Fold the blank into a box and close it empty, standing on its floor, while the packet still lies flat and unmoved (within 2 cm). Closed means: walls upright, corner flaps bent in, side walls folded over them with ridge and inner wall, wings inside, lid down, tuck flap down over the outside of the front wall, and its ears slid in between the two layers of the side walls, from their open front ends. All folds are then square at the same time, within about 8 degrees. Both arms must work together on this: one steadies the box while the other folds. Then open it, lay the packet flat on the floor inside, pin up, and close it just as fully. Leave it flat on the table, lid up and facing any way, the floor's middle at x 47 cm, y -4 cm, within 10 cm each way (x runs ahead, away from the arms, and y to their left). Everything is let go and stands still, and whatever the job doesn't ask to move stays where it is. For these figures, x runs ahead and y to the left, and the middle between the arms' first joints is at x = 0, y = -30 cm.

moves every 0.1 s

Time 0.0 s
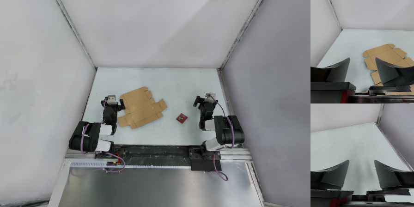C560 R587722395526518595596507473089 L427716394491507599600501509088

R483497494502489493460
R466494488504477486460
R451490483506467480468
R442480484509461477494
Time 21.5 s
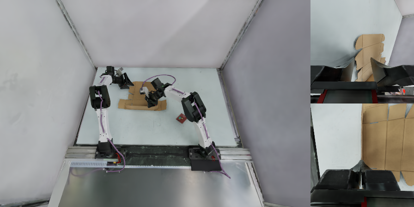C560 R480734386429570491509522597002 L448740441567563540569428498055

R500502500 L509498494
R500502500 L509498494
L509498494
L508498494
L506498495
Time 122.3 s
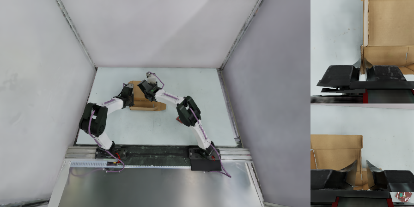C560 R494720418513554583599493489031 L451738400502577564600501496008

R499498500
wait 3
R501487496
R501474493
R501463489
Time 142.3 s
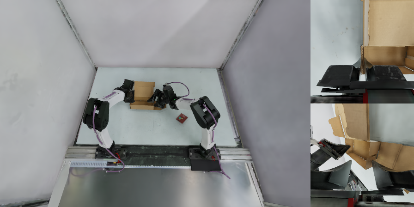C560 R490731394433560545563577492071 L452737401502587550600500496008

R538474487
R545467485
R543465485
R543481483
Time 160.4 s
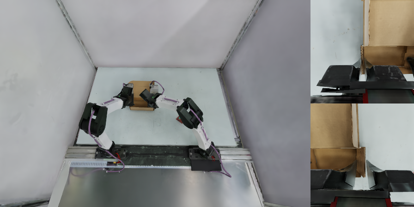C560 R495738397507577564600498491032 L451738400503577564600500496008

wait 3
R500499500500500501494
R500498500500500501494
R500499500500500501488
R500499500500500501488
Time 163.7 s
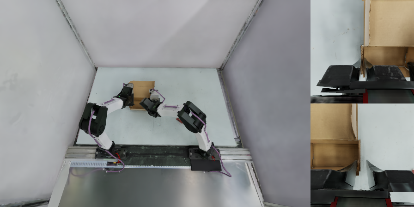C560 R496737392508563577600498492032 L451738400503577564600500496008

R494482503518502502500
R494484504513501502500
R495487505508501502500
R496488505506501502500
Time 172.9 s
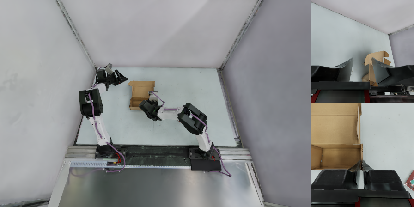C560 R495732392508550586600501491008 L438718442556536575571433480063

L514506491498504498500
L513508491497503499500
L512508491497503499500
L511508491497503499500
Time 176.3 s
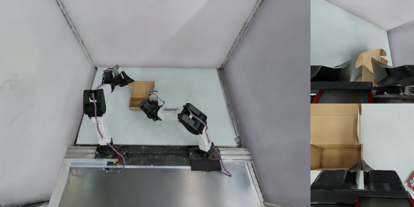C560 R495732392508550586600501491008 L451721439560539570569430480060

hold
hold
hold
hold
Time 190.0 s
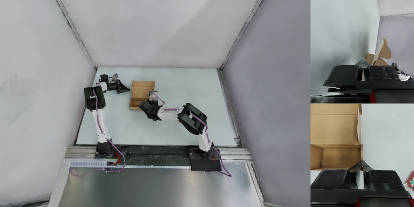C560 R495732392508550586600500491008 L446738431584536540539408501000

L536496507503496501500
L542498501501498501500
L539500496498499501500
L524496494497499501500
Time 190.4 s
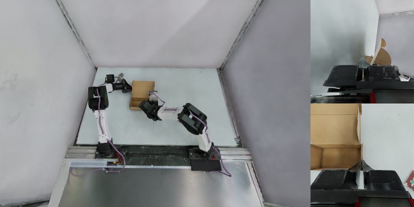C560 R495732392508550586600500491008 L458736430585535538538408499000

L511489495497498502500
L503483498498497502500
L501481497498497502500
L501487487493499502500
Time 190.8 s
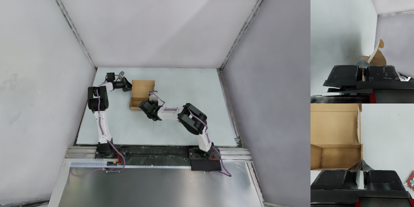C560 R495732392508550586600500491008 L459730430585535539539408498000

L502493478489501503500
L506492474485508505500
L510489474485514508500
L513480471486518509500
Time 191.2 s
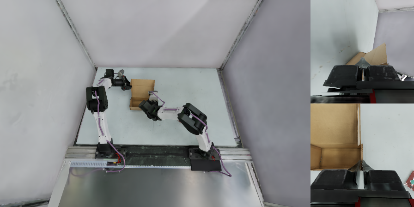C560 R495732392508549587600501490008 L460720427586541532543410501000

L517483461486520510500
L518499449480520510500
R499502497498498498493 L519505447478520510500
R498502497498497498493 L521508457482519509500
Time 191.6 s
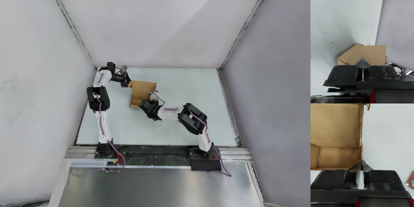C560 R495732393509549587599501489008 L463711419585550515551414498000

R498502497498497498493 L525508466486519508500
R498500499 L519514472490513506500
R498500499 L509522476493507505500
L500526477492502504500
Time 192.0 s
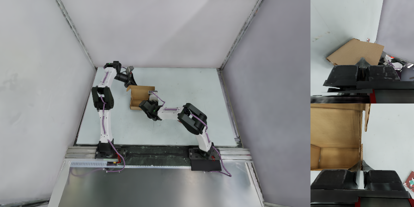C560 R495732392508550586600499491008 L470710413585553502553415493000

L497521481493501504500
L498509488498501503500
L498504490
L499506487498500503500
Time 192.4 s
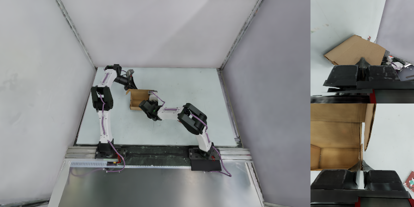C560 R495732392508550586600499491008 L469713408584554499554416498000

L499508486497500503500
L499509489497500503500
L499509493498500503500
L499509495498500503500
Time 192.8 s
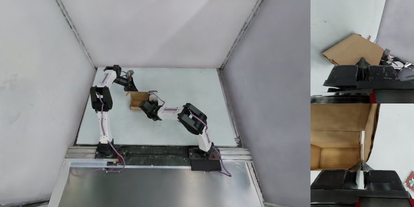C560 R495732392508550586600499491008 L469713406584554499554416498000

L499509496498500503500
L499509495497500503500
L499509495497500503500
L499507496497500502500
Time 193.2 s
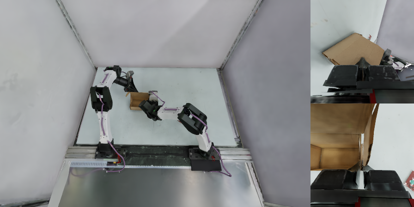C560 R495732392508550586600500491008 L469714406584555498555416499000

L500505497
L501502498
L501502499
hold
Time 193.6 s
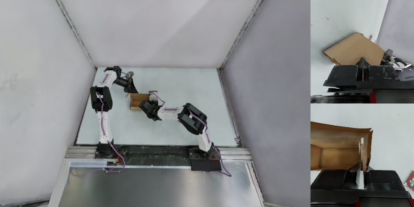C560 R495732392508550586600500491008 L469715405583556498556417500000

hold
hold
R500499501500500500514
R500499500500500500511
R500499501500500500509
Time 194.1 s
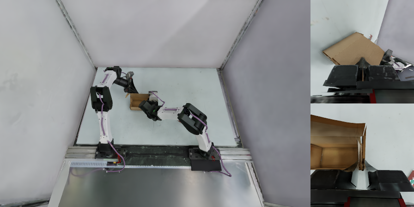C560 R495733392508551586600500491019 L469715405583556498556417500000

R500498502
R501498503
R501497503
R501498503
R501498503
R501498503
R500498503
R499498502
R499498501
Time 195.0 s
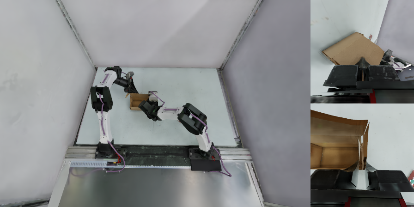C560 R494733392507551586600500491018 L469715405583556497556417500000

R500498501
hold
hold
hold
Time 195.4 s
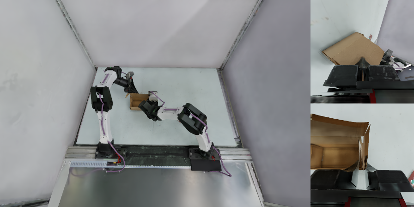C560 R494732392507550586600501491018 L469715405583556498556417499000

hold
R503492493500502499500
R506485486500504498500
R506478477502505499500
R504470470505505501500
R495471462507503503518
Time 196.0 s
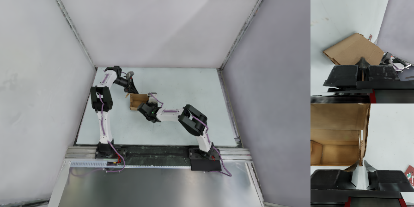C560 R494730386510550586599499490021 L469715405583556498556417499000

R489476459509502503518
R495487468507503501513
R490502480505502499527
R485511492505502498527
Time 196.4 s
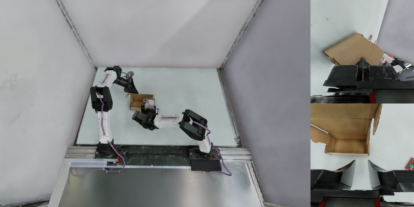C560 R487726376506545589600503492044 L469715405583556498556417499000

R479517498505502498518
R482516500503502498500
R483513501503501499500
R485506506
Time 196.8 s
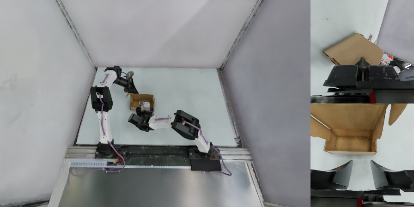C560 R481732377507543590600501492062 L469715405583556498556417499000

R486505510503501500500
R488507509
R494507507
R497504507
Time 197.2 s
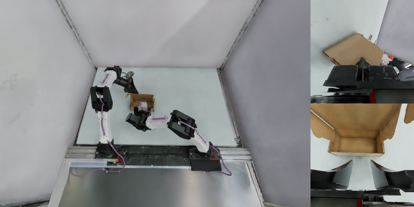C560 R477734378506542591600502492062 L469715405583556498556417499000

R500501509
R501501510
R502501511
R504502512
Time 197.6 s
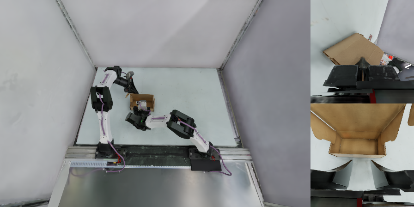C560 R476734380506541591600502493062 L469715405583556498556417499000

R505502512
R504502509
R503502506
R502503503
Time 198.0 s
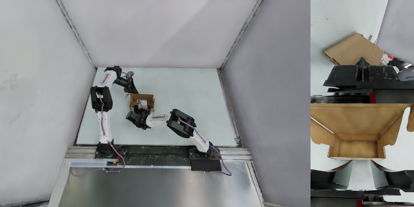C560 R476734382507540591600502492062 L469715405583555498555417499000

R502503501
R502504501
R502503501
R502503501
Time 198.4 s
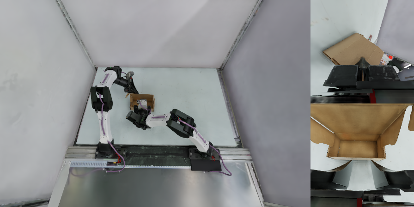C560 R477734382507540591600501492062 L469715405583555498555417499000

R502501501
hold
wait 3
L504502498502502500500
L507504496503504500500
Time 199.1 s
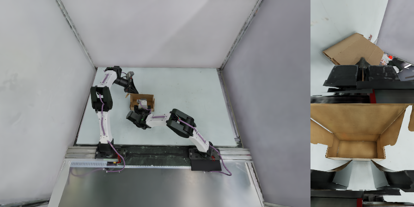C560 R477735383507540591600501491062 L469715405583555497555417499000

L509506493503503500500
L509509490502503500500
L507511487
L505506487
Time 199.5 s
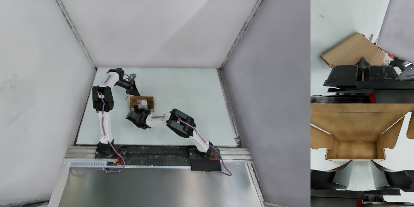C560 R477735383508540591600501491062 L472720402583555494555417499000

L504501489504500500500
L503493493505500500500
L501489494505500500500
L500489493504500500500
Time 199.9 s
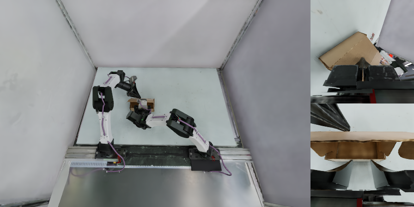C560 R477735383508540591600501491062 L473722401583555494555417499000

L499492490
L499493488
L499491491
L500489494503500500500
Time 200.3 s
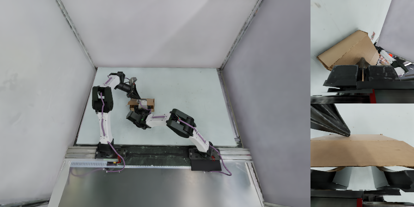C560 R477735383508540591600501492062 L473723399583555493555417500000

L500488496503500500500
L500489496503500500500
L500489496503500500500
L500489496503500500500
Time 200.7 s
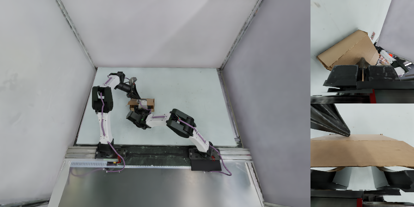C560 R477735383507540591600501492062 L473723398583555494555417500000

L500489497503500500500
L500492498
L500497499
L500503499
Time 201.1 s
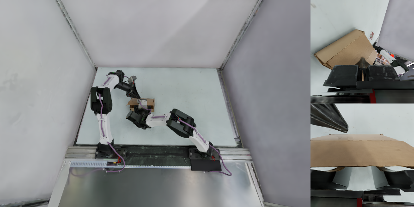C560 R477735383507540591600501492062 L473719398583555495555417497000

L500505499
L500504500
L500503500
L500503500
L500503500
L500503500
L500503500
L500502500
L499502500
L499503500
L500502500
L499502500
L499502500
L500502500
L500502500
R504498493501502502500 L500502500
R508497485501504504500 L499502500
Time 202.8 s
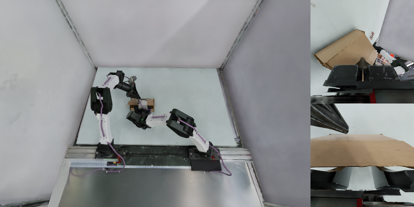C560 R477735383508541591600501491062 L473720398583555495555417497000

R525496480501503504500
R543495478502502503500
R559490480502500501493 L500500502
R561485488503500503493 L500500503502500500500
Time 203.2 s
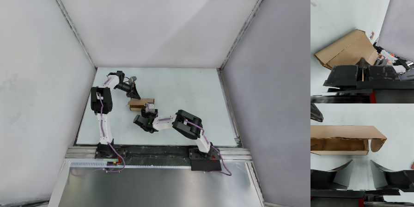C560 R492736375509542590600499490058 L473721398583555495555417498000

R560485493500496500495 L500503501
R560488495496493497500 L500506499
R550485500488485495500 L499510497
R539479501481477495500 L499511495
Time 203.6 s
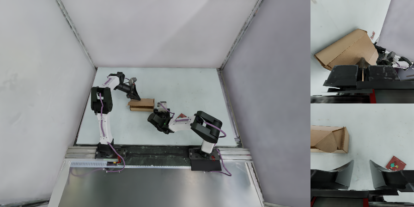C560 R510732373507545589600496494055 L473723397583555494555417498000

R517472509476471497500 L499511496
R504473510473467496500 L499510497503500500500
R487484514470464493500 L500509499504500500500
R473489516469462492500 L500508500504500500500
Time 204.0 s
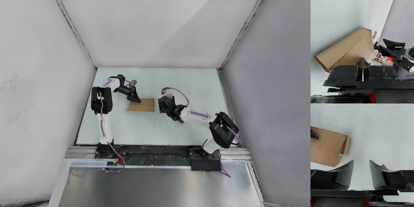C560 R514717383486564576598499519055 L472728395583555494555417499000

R464499519471463490500 L500508500504500500500
R461511519473465489500 L500508500503500500500
R460516519479472490500 L500507501503500500500
R461514521486478493500 L500507502503500500500
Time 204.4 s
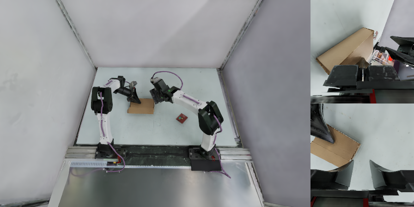C560 R501715395473578556589498546055 L472730394583555494555417498000

R475511512491486496500 L500508501
R488509503494492498500 L499510500501500500500
R498509496495495498500 L499508500
R499507498497497499500 L500506500
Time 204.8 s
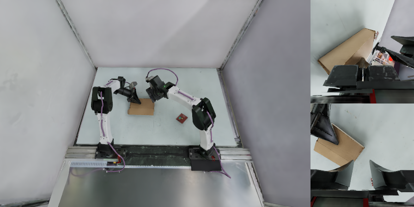C560 R497717396471582550585498553055 L472732394583555495555417498000

R498505501 L500504500
R497504502 L499503500
R497504502 L499502500
R497504502 L499502500
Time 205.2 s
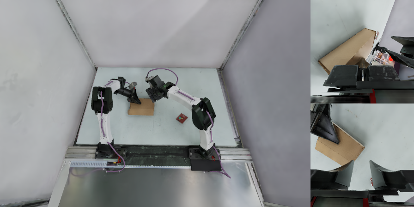C560 R496717396470582548584499554055 L472732394583555495555417498000

R498504502 L499502500
R499502502
hold
R499498501
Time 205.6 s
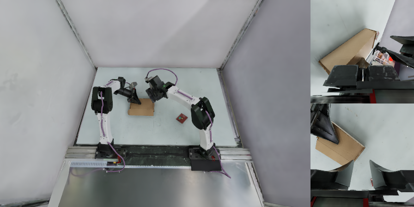C560 R496718396470583547584499554055 L472733394583555495555417498000

R499498501
R499498501
R499498501
R499498501
R499498501
hold
R494499503498508506460 L490490492500503501500
R490499505495515511460 L480480483500506502500
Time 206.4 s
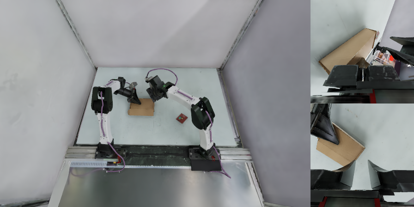C560 R495718397470582548585500553031 L472733393583555494555417497000

R486500509492524516460 L462473487511510504500
R484503513490529519483 L445466497523513506500
R485507515489532521490 L434462511545517510500
R486510515488533522500 L430458517561522514500
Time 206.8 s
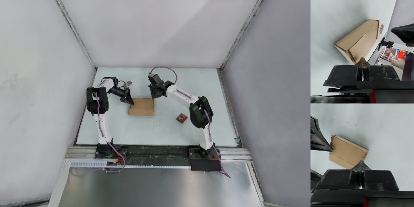C560 R492718400469581550593515534000 L460730391581558494557419483000

R486511514488532522500 L439459513574527519527
R485511514489531521500 L447464508580530522527
R487515510490526518500 L459473502584532525540
R489518508492522514500 L466476504586532526537
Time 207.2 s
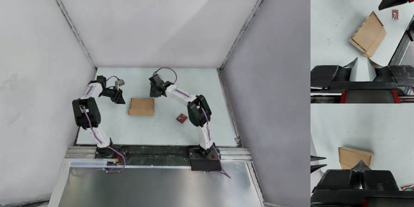C560 R489720404468579552594535505000 L445720389574565519554460426031

R493521505494514509500 L476478506587531526540
R496525503496508504500 L482476509588530526540
R500529500496504501500 L490476511586530525525
R503531498496503499500 L496474511584529524513
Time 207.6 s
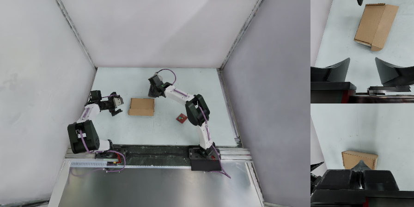C560 R486724407466578553590543495000 L439721381570553548527542413088

R505529496496502498500 L500477512577526522500
R505527495496502498500 L501480510571523521500
R505525495497502498500 L504488509556518516500
R506525495497502498500 L506496507544514512500
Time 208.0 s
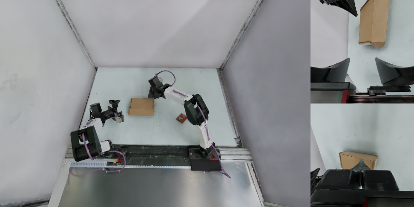C560 R486727407466578553590542495000 L439726379574535558503584446088

R506524494496502498500 L512505504525511505500
R506522494496502498500 L516513501511508500500
R506519494496502498500 L512502503507506499500
R506517494496502498500 L508494505506504499500
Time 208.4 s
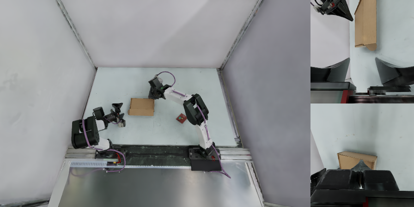C560 R486729406466578553590542494000 L442733378577531556498588453088

R506517494497502498500 L504489505506502499500
R506517494497501498500 L504489504505502499500
R506516494496501498500 L504492503503502499500
R506513495497501498500 L504494501
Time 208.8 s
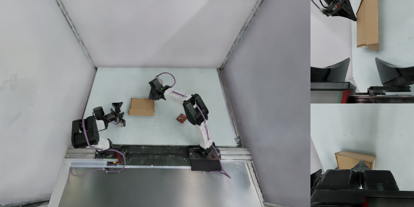C560 R487732406467579552591542494000 L442731379577529557498590457088

R503508497 L503495501
R503507497 L502495501
R504507497 L501496502
R504507496498500498500 L500497502
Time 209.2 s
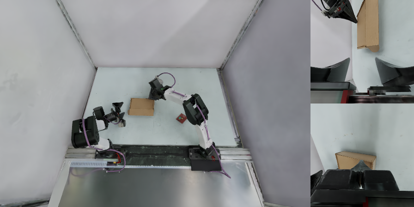C560 R487732406467579552590543493000 L443731379578528556498590456088

R504507496498500498500 L500497502
R504507496498500497500 L499497502
R504507496498500497500 L499497502
R504507496498500497500 L499497502
